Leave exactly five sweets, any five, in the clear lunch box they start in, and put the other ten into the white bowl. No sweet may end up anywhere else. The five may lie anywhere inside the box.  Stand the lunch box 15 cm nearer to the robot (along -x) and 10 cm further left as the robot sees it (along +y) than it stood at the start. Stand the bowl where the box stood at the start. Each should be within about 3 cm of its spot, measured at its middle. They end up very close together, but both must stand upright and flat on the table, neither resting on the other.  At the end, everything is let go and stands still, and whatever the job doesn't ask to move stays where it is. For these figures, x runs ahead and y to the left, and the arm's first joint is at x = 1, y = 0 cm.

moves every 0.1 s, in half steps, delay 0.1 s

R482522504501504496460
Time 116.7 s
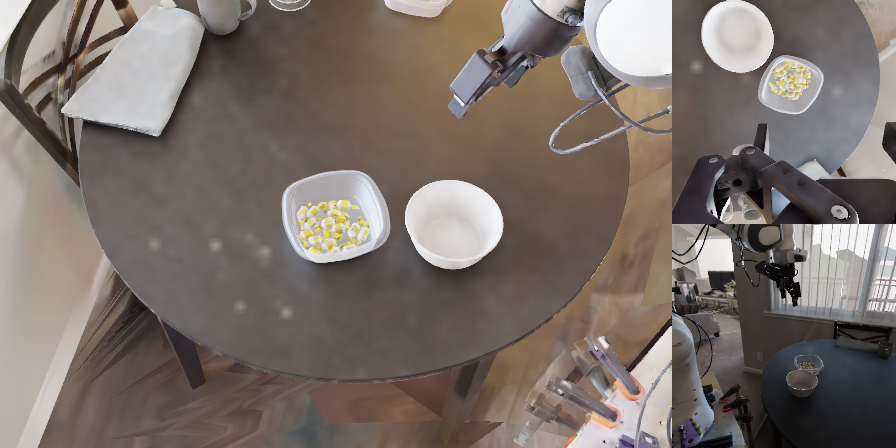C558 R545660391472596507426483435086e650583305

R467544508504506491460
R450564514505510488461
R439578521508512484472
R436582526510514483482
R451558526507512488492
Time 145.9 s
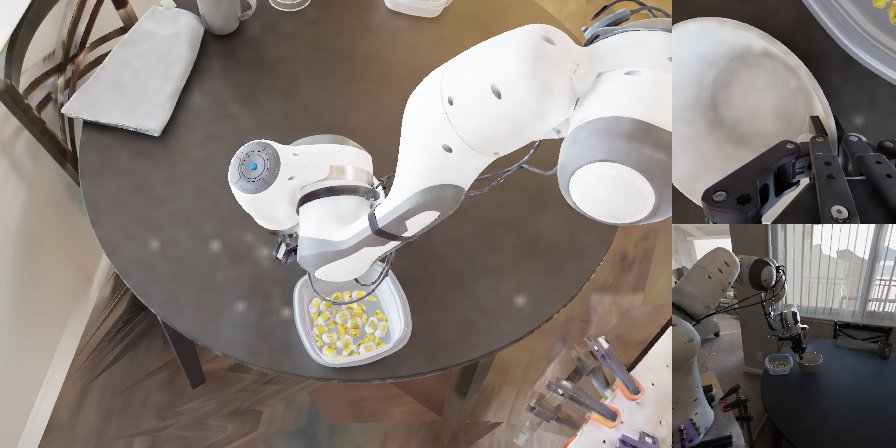C558 R494760405518595526442532425007e572627356

R493520498
R495520497
R498514499
R500506500
hold
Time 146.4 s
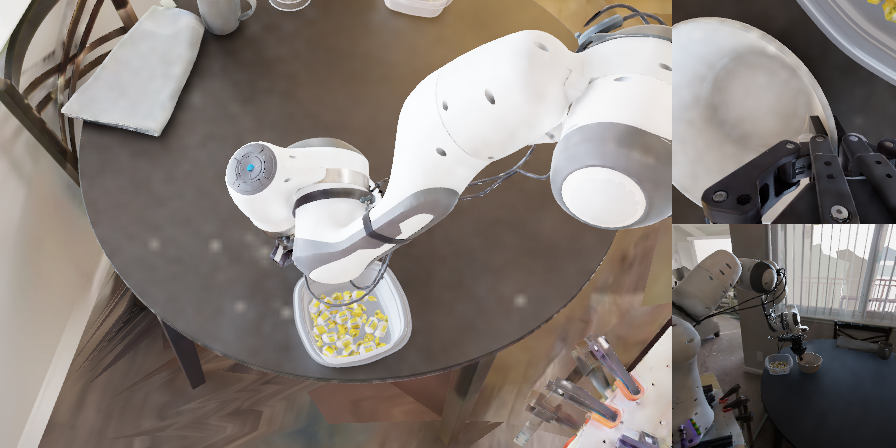C558 R493762404518595525442531425007e571629356

R504502501
R504502501
R504502501
hold
hold
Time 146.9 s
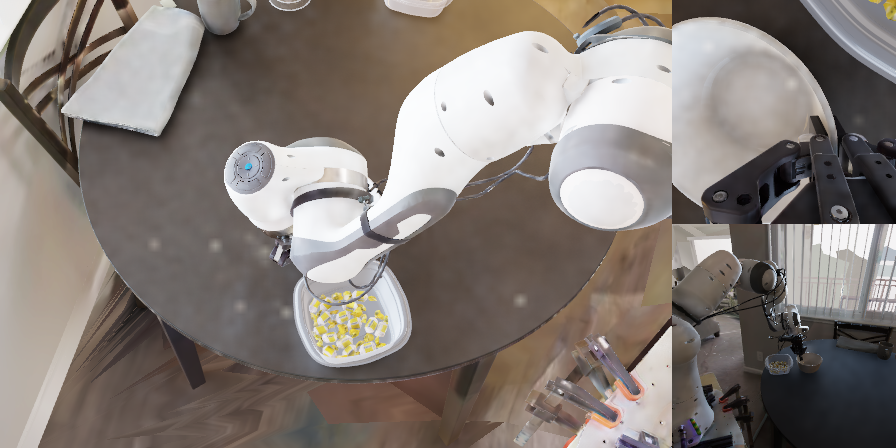C558 R493762405519595525443531424007e571629356

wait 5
R501502498500500500526
R501502498500500500526
R501502498500500500525
R499502496500498500515
R497500497500498500505
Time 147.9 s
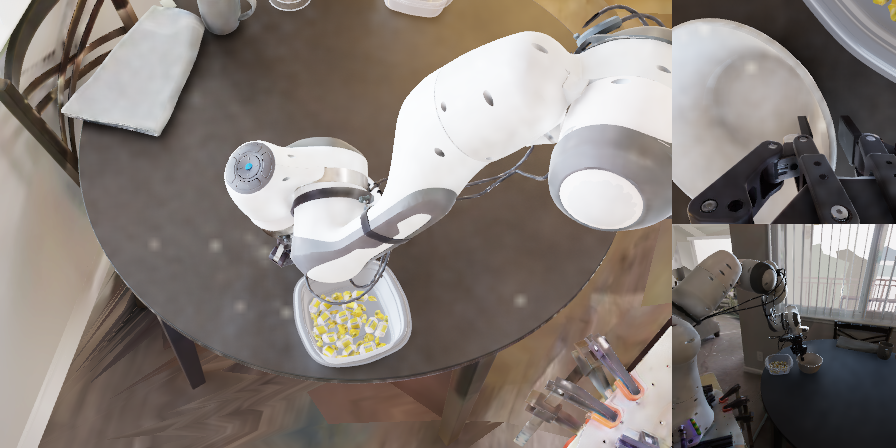C558 R493763405519595525443532424033e571629356

hold
hold
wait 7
R494472493
R488444486
R487414472
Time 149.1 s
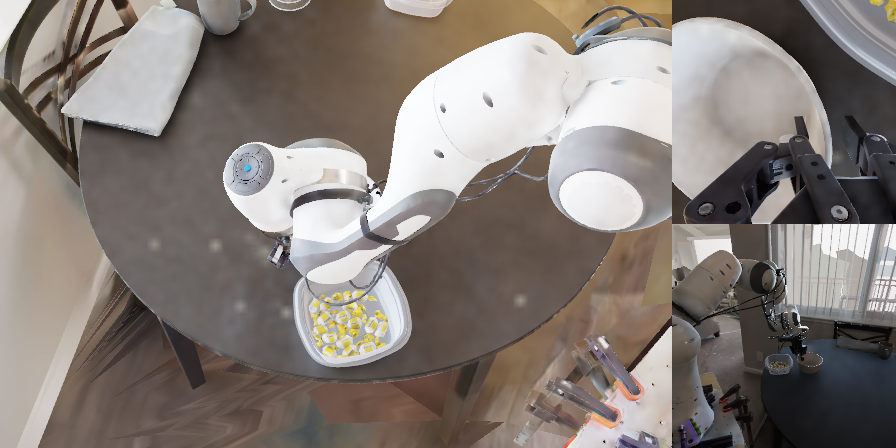C558 R492760404519595526444532424033e571627355

R490390457
R501400442492488500500
R515418435486476501500
R534444428480464503500
R547462423478458503500
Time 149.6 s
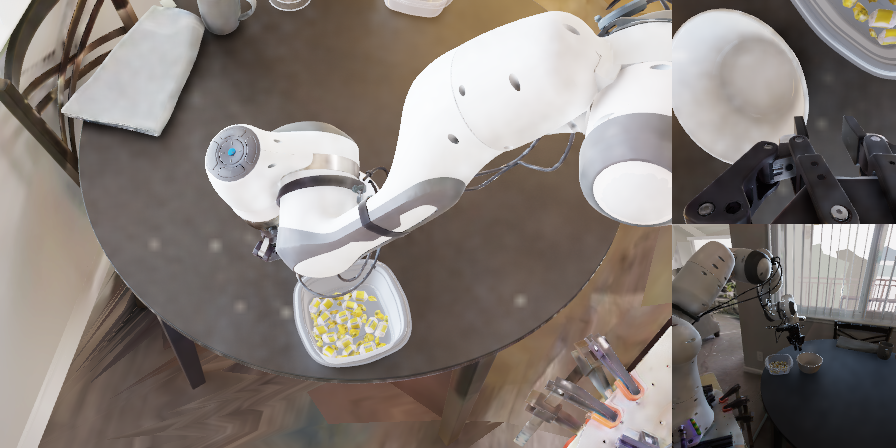C558 R489746397516596524452529417033e575619352

R551472420475454506500
R552474418475452508500
R550472416475450508500
R550470416477450508500
R547470421478454509500
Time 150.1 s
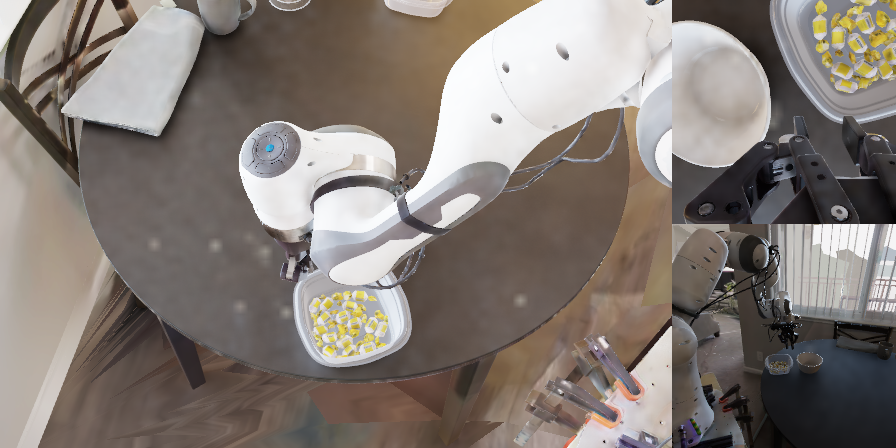C558 R494742384508599514480516403033e583609352

R542470428481458509500
R539474439483466508500
R531480458489478507500
R527482465491482506500
R521484468491484506500
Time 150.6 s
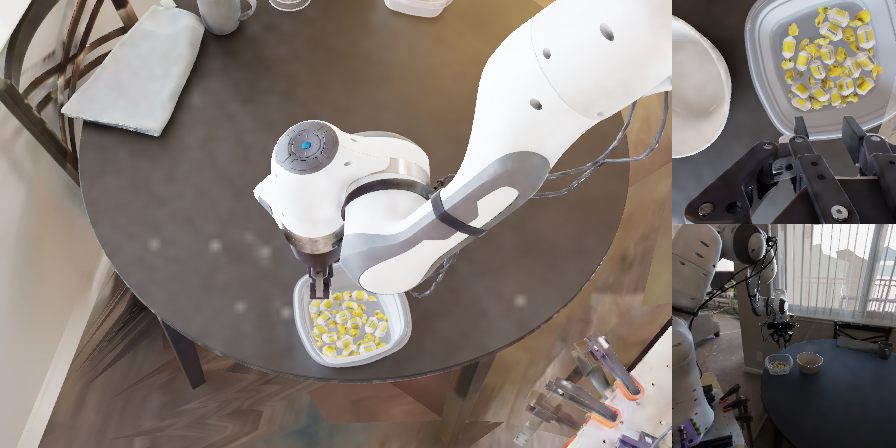C558 R499740374504600506502506400033e590603352

R519484469491484506500
R518484471491486506500
R516484473493488506500
R517484475493488506500
R517484475493488506500
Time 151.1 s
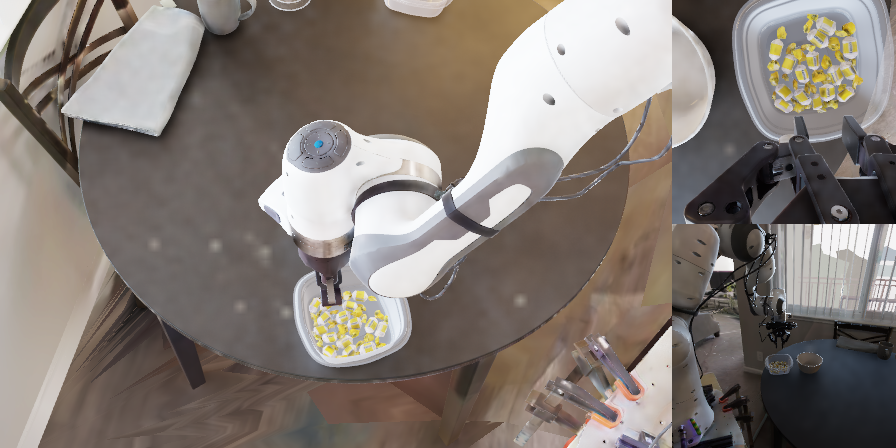C558 R501739370503600503511502401033e592601352

R514486480493492506500
R511488485495496505500
R508490490497498505500
R508490492
R506490492
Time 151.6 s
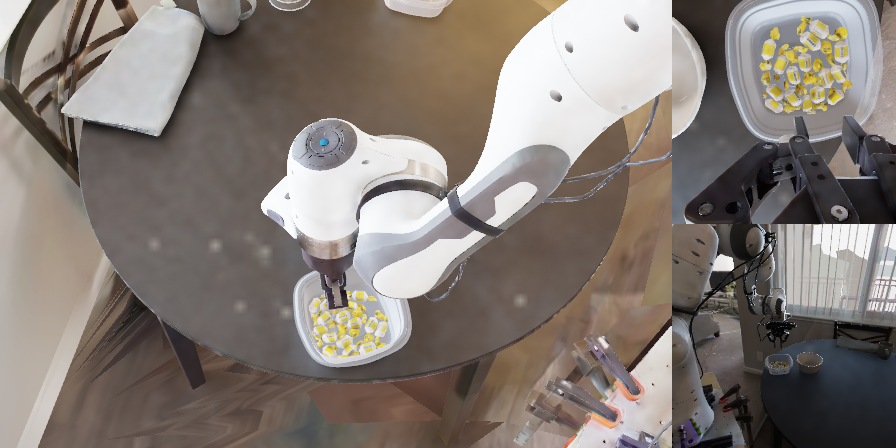C558 R502738369503600501515500401033e593600352

R506490492
R507492494
R505494497
R503496497
hold
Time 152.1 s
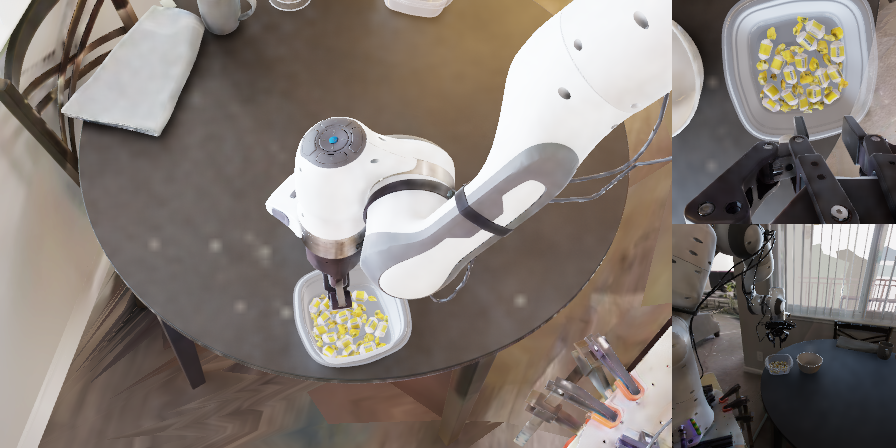C558 R503737368501600500514500401033e594599352

hold
hold
hold
hold
R510518514507496502490
R523536525515492505490
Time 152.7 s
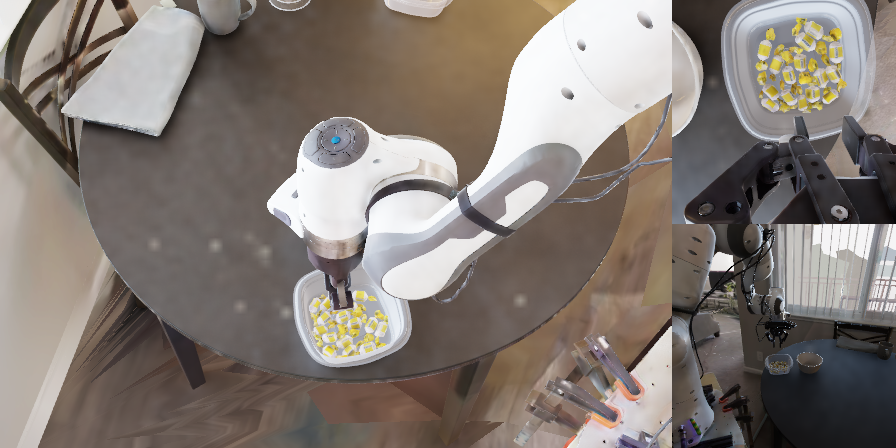C558 R503737368500600500514500401030e595599352

R538556540524486505493
R549568550530484505500
R543564543528486506500
R538568540528486506500
R534572539530486505500
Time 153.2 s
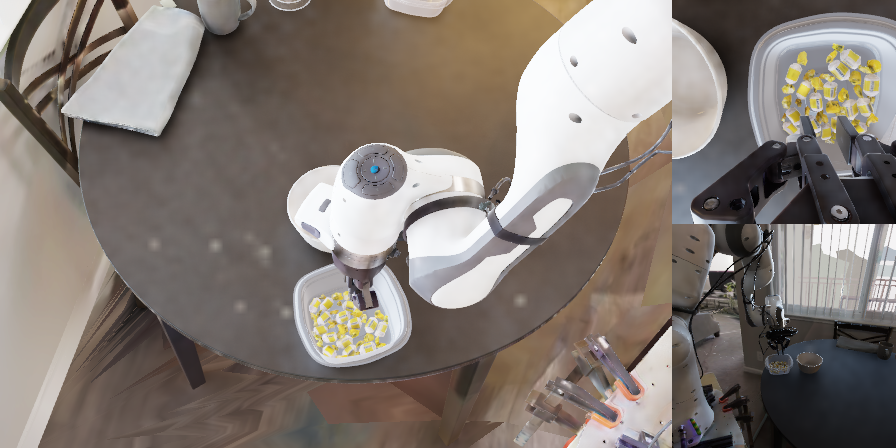C558 R512748377495599516526517405023e592601351

R527570537526488504500
R516578531519492504500
R503576528513496503500
R493566524509500502500
R485562524506500501500
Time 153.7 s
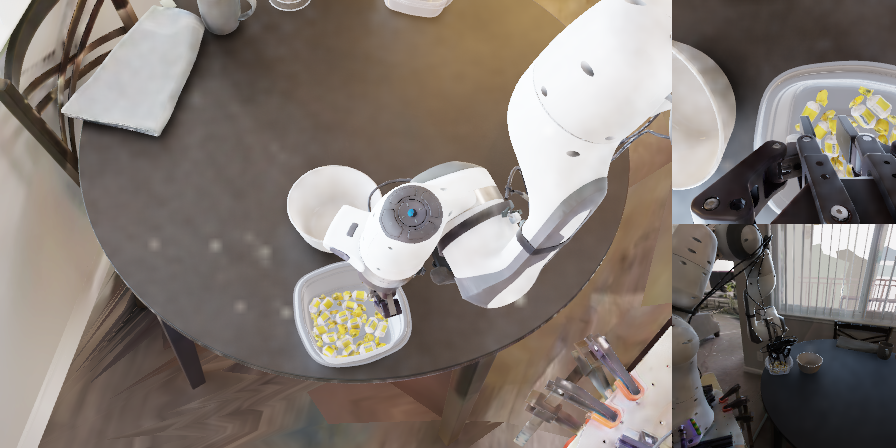C558 R517759381492597524530525408023e586605350

R479556524
R479550524
R480546521
R482542521
R484538518
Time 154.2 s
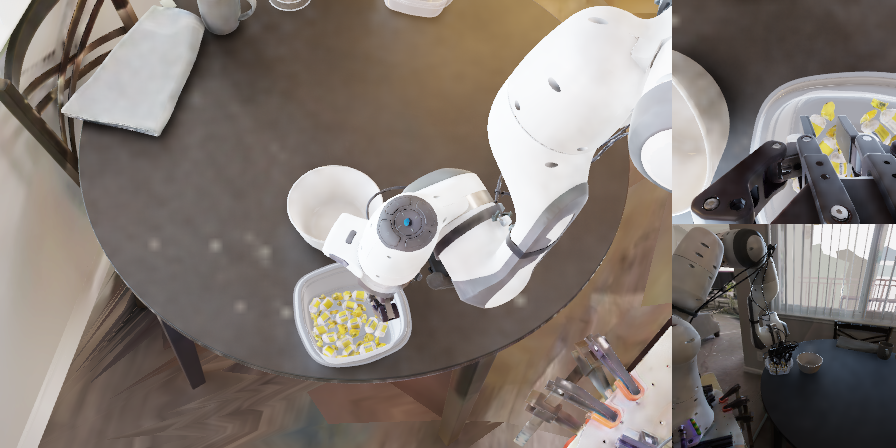C558 R516765383492597524531525408023e582610352

R484536518
R483534516
R485534516
R485530516
R487524513
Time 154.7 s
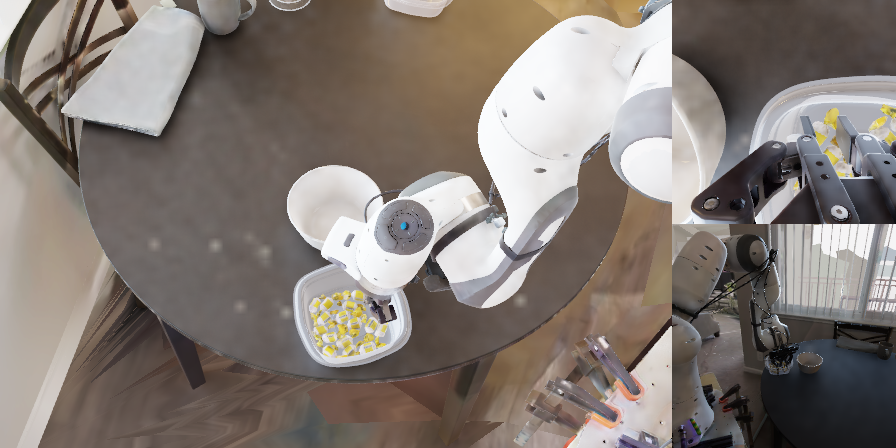C558 R516768384492597524530525408023e579613353

R487520513
R489516513
R489514513507500502500
R488514511
R490514509
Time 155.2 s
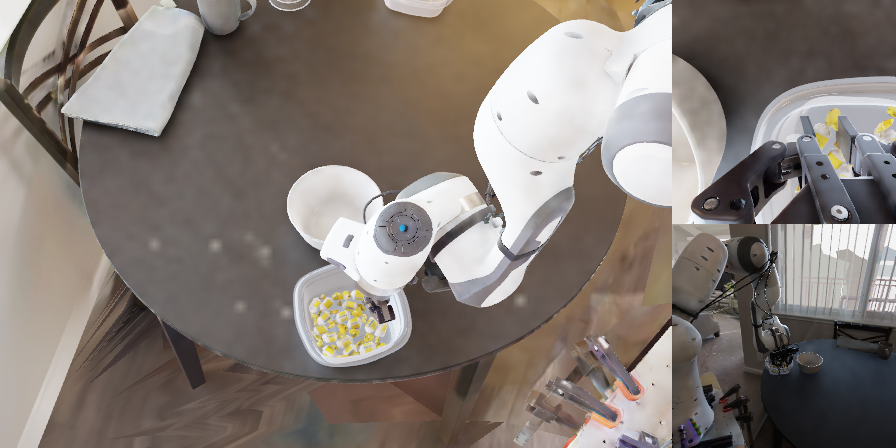C558 R515769384492596525531527409023e578614352

R493512506
R495506505
R499504502
R500504502
R502504501
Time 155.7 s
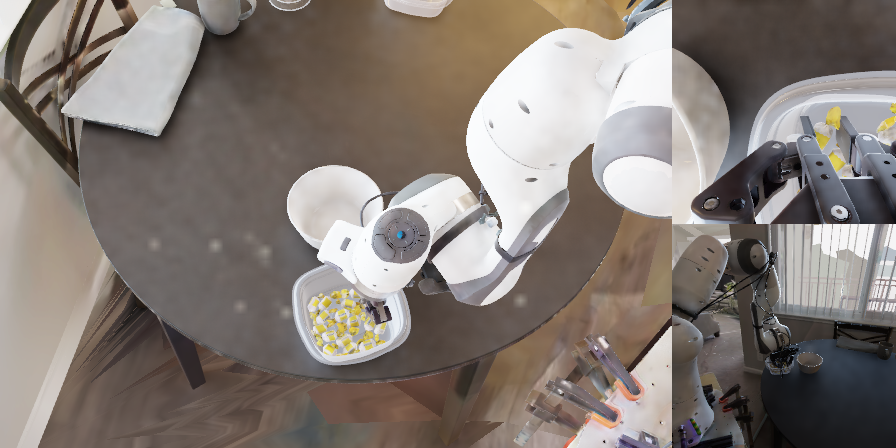C558 R514770385491596527530528409023e577615351

R502504501
R502504501498500499477
R502504501498500499477
R502504501500500498479
R504502499500500498484
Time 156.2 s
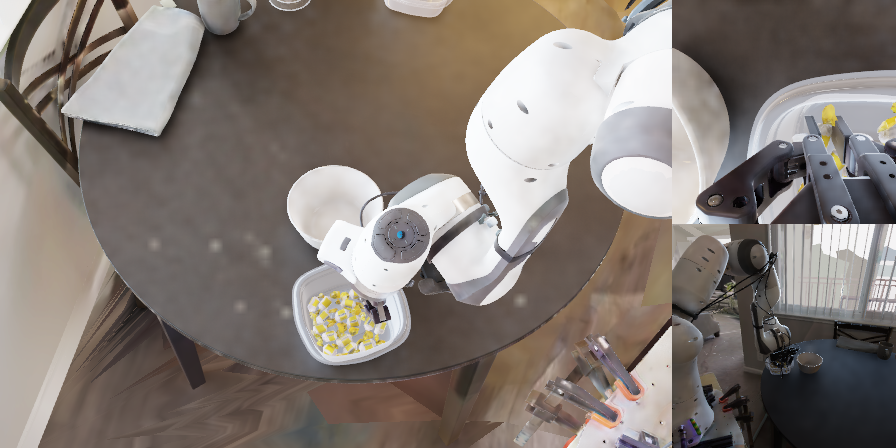C558 R514770385491596527530528409016e577615352

R504502499500500498484
R504502499500500498484
R504502499
R504502499
R504502499
R504502499
R504502499
R504502499
R504502499
R504502499
R504502499
R504502499
R504502499
R504502499
R506476492
R509450486
R512406474493500498490
R520366462490502494490
R523344492486500491490
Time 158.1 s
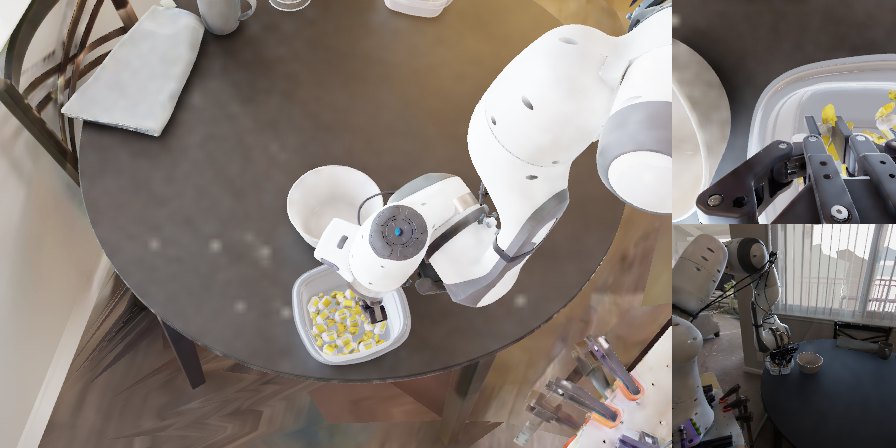C558 R510763383490597523528525407016e582611353

R526340523483496488490
R526382556485494487490
R523428571485494489490
R513466571485494489490
R506488542487494491490
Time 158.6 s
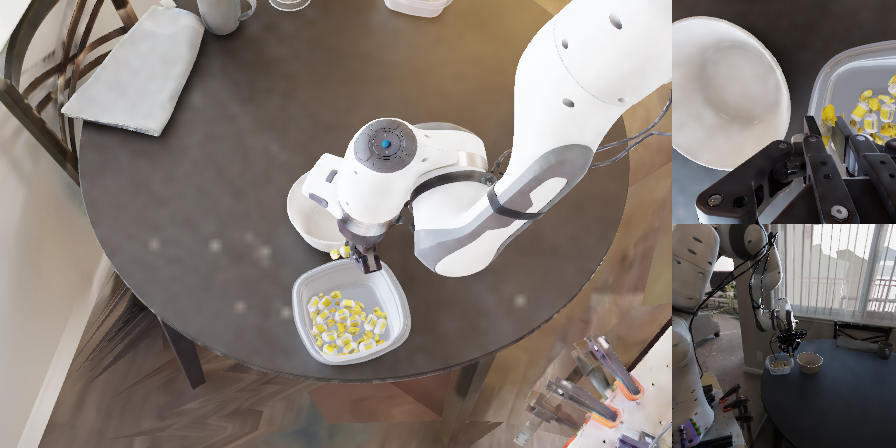C558 R511745395494598517528518406016e593603357

R494496543488494493490
R485498547486494493490
R480498560484494492490
R484496545486494493490
R481502550486494495490
